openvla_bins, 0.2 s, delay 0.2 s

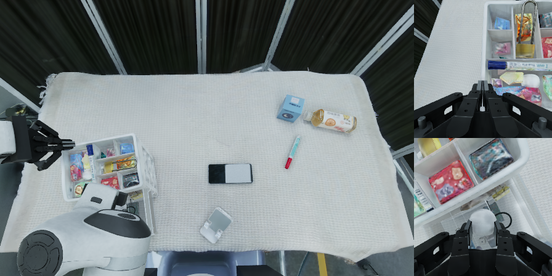R -252 206 634, -7 13 99, 96 28 3, 29. L -383 18 621, 41 0 91, 23 97 -11, 1. Camera 851, 1 -36 -93

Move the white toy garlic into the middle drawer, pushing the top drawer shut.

129 139 113 104 140 129 2 128 128 128 128 128 128 0
